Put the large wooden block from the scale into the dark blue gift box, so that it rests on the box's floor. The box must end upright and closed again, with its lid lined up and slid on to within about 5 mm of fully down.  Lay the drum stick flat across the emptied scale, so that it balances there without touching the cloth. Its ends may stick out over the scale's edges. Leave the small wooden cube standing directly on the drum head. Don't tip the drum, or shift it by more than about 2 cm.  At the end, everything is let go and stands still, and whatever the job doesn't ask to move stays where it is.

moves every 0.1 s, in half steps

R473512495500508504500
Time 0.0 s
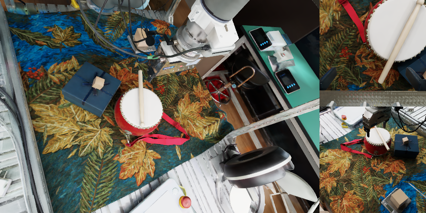C556 R551615338502600504590497544110

R404540486495530518500
R314576479491556534500
R236600483487580547500
R270584490488570541500
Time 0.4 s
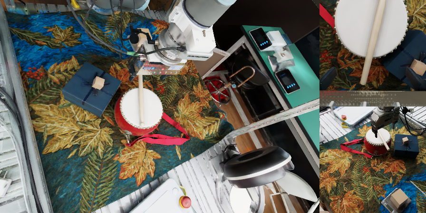C556 R533623336491600502596508527110

R263582504487572543500
R306564513489560535500
R357544513491542525500
R409528511493528517500
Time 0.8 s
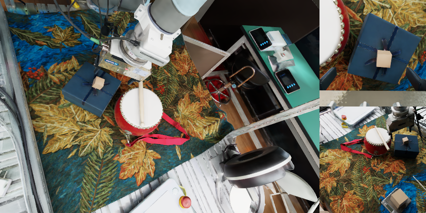C556 R509631337477597502597523501110

R449514507495514509500
R474506502497508505500
R488502501
R493500501
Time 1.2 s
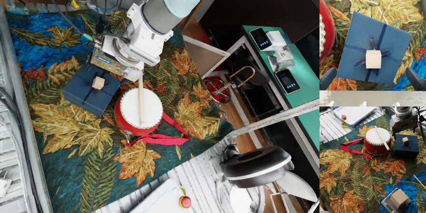C556 R505633338474596502596526497110

hold
hold
hold
hold
hold
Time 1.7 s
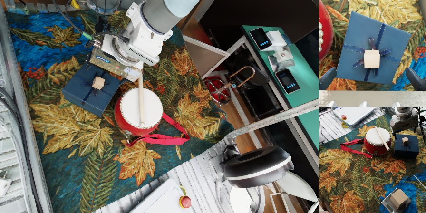C556 R504633338473596501596527496110

R498510499501498498460
R496522498501498498460
R492534498501498498460
R491542500500498500472
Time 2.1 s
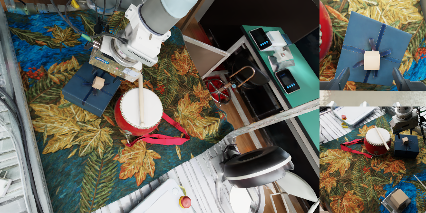C556 R504634337474596501596526496063

R489548499500498500484
R488550501500498500494
R487550500
R489542499
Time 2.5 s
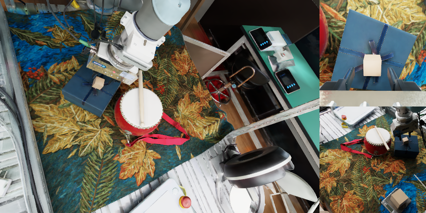C556 R503640337474596501596526497052

R489536499
R491530500
R493524501
R496520500
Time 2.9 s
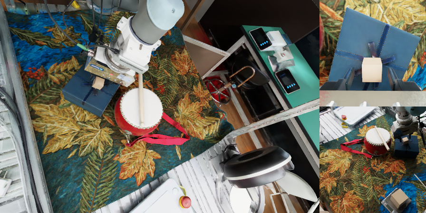C556 R502643337474597501596526497052

R497516501
R497512501
R497508501502500501460
R498506499502500501460
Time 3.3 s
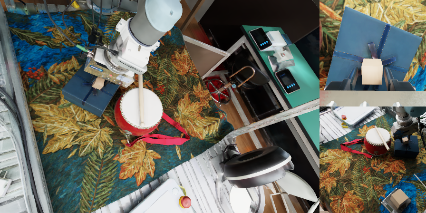C556 R501644337474596501596526497035

R500504500502500501460
R500504500500500500471
R500502500500500500471
R500502500500500500471
R500490500
R500478500
R500466500
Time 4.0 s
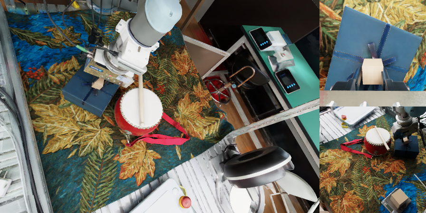C556 R501644338474596501596526497029

R500454500
R501448498
R501446498
R501446498
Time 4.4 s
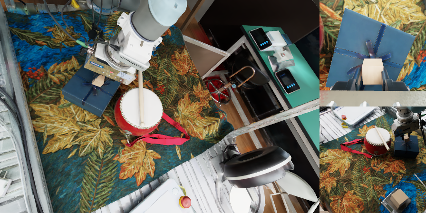C556 R501639338474596501596526497029

R501452498
R500464500
R500476500
R500484500
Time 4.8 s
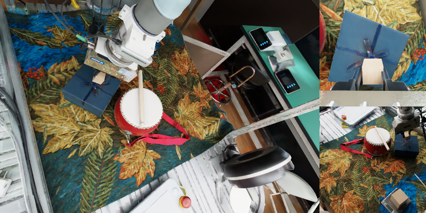C556 R501635338474596501596527497029

R500490500
R501492498
R501494498
hold
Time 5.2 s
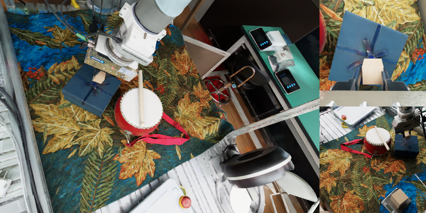C556 R501634337474596501596526497029

hold
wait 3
R528496485500500496490
R602482452497500485490
R699464415496500469490
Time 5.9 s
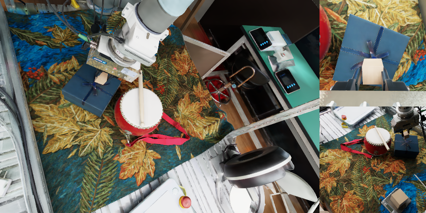C556 R505633335476597500597524497029

R686466421497500471490
R752454411499500463490
R695464438501500471490
R728460441503500468490
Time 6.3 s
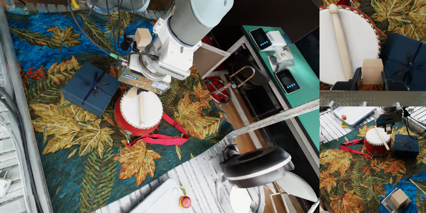C556 R531628325489599499599511497029

R704464456503500472490
R656474469502500479490
R604484482501500485490
R558492492502500492490
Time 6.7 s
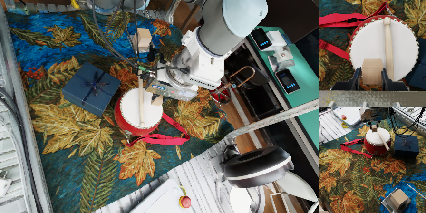C556 R551624321499600500600501497029

R529498497
R513500498
R505502498
hold
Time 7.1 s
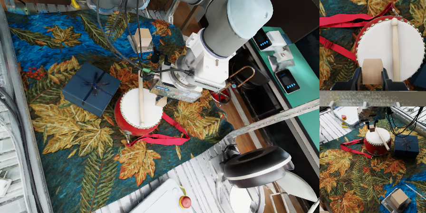C556 R553623320500600501600500497029

hold
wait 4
R499512502
R499524502
R499536502
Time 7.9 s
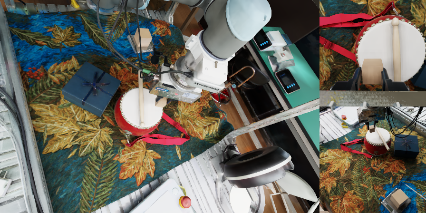C556 R553625320500600501600500497029

R499544502
R500548500
R500550500
R500542500
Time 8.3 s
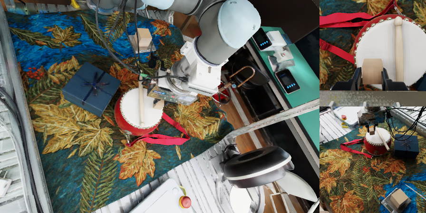C556 R553630320500600501600500497030

R500536500
R500530500
R500524500
R500520500
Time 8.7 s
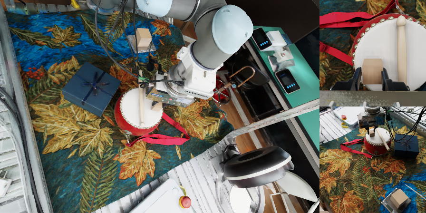C556 R553634320500600501600500497030

R499516502
R499512502
R499508502500500500515
R500506500500500500515
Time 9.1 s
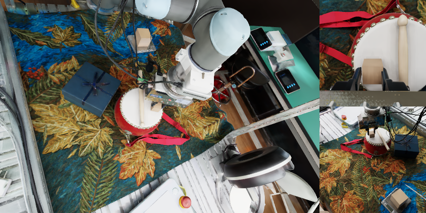C556 R553635320500600501600500497035

R500504500500500500514
hold
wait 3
R500488500
R500476500
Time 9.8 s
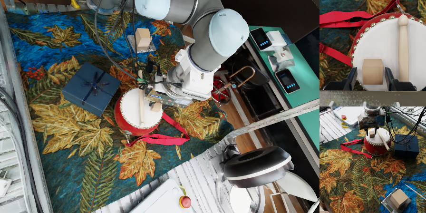C556 R553635320500600501600500497043

R500464500
R498452499
R500458500
R500454500
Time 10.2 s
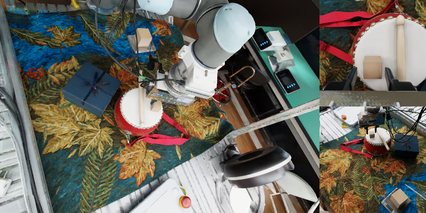C556 R553632321500600501600500497043

R500452500
R501448498
R501446498
R501454498
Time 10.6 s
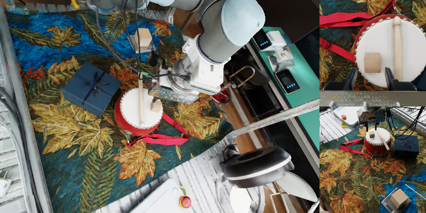C556 R553627320500600501600500497043

R500466500
R500476500
R500484500
R500488500
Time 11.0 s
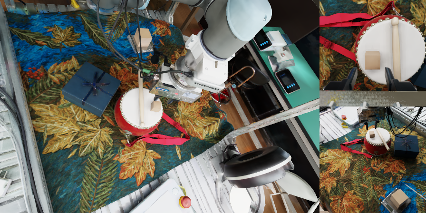C556 R553624320500600501600500497043

R500490500
R500492500
R500496500
hold
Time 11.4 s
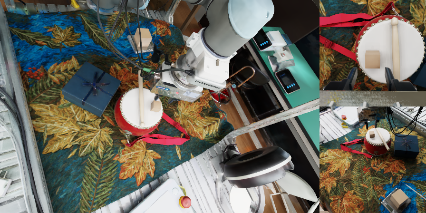C556 R553623320500600501600500497043

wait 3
R472508501500504500500
R401524507500516500500
R308550526500530500500
R225576554500544500500
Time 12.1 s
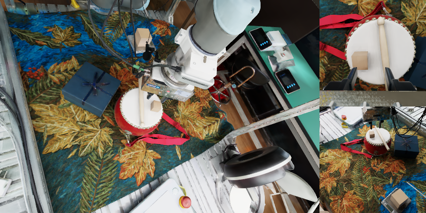C556 R543625321500600500600500492043

R263566552500538500500
R245580581500544500500
R318560567500532500500
R319568583500534500500
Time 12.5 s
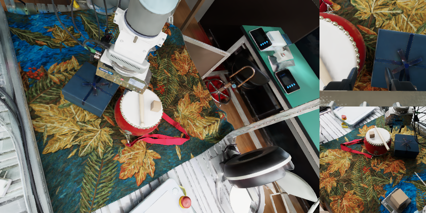C556 R514633329500600500597500475043

R353560578500530500500
R391546560500522500500
R430532542500514500500
R463518523502508501500
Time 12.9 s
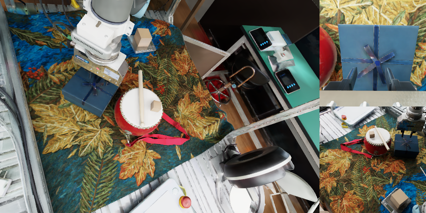C556 R500639336500600500594500466043

R482510513
R492506507
R495504504
R498502504
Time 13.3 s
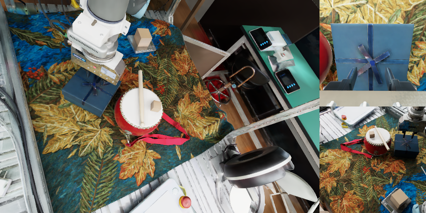C556 R498640337500600500593500464043

hold
hold
hold
hold
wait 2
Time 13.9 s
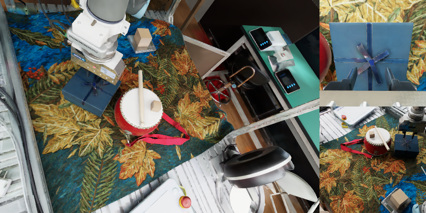C556 R498640337500600501593500464043

R501512498498498499488
R499524497498498499488
R499536497498498499492
R500544500
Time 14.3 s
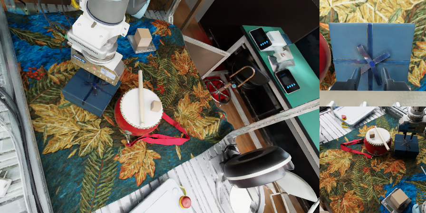C556 R498642337500600500594500465032

R498542499
R500536500
R500530500
R500524500
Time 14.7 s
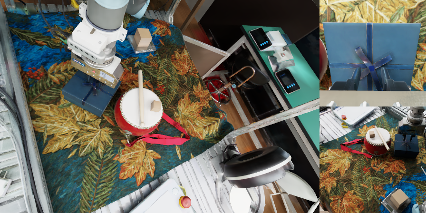C556 R498646337500600500594500465032

R500518500
R500514500
R500510500
R500508500
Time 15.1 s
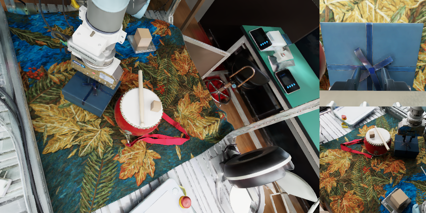C556 R498648337500600500594500465032

R500506500
R500504500500500500467
R500504500500500500467
R500502500500500500479
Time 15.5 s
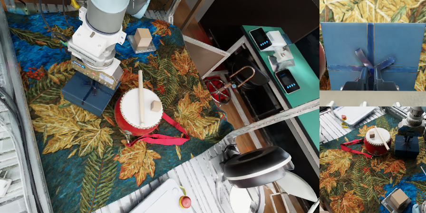C556 R498648337500600500594500465009

R498502499500500500491
R500502500500500500491
R500500500500500500491
R500488500
R499476502
R499464502
R500454500
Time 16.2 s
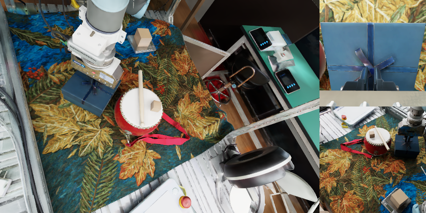C556 R498647338500600501594500465009

R499452497
R499450497
R499448497
R499446497
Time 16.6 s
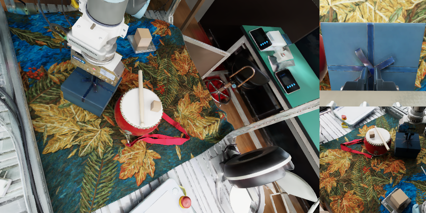C556 R498642337500600501594500465009

R500444500
R500448500
R500460500
R500472500
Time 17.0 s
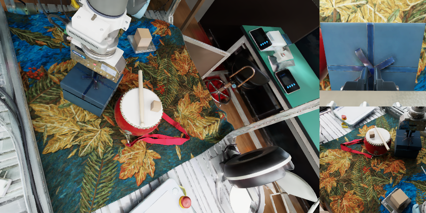C556 R498636337500600501594500465009

R501480498
R501486498
R501490498
R501496498
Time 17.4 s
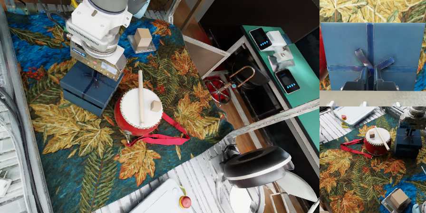C556 R498634337500600500594500465009

hold
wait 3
R509500518
R528498567
R554498634
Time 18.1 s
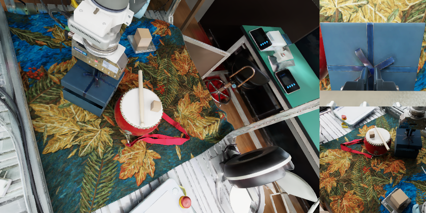C556 R499634340500600500594500465009

R575506697
R584518741
R566520697
R557530688
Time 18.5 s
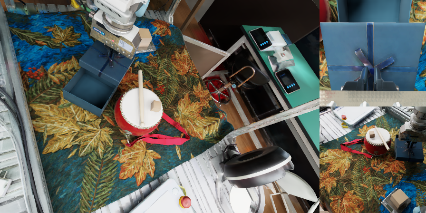C556 R508634363500600500594500465009

R543532647
R528526605
R517518567
R507512538
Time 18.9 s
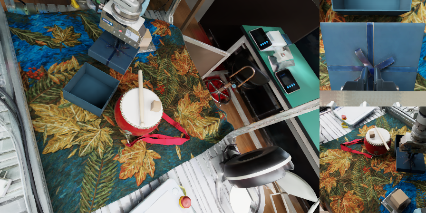C556 R512637377500600500594500465009

R503508520
R502504510
R499504506
R500502504
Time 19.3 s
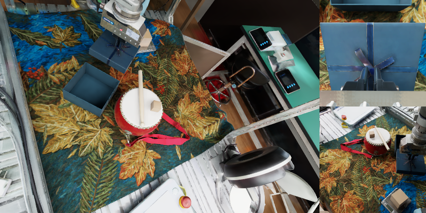C556 R513638379500600500594500465009

hold
hold
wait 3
R499512497
R499524497
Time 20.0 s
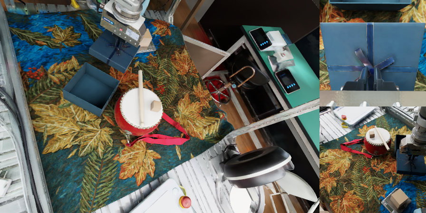C556 R513638379500600500594500465009

R499536497
R499544497
R498546499
R500548500
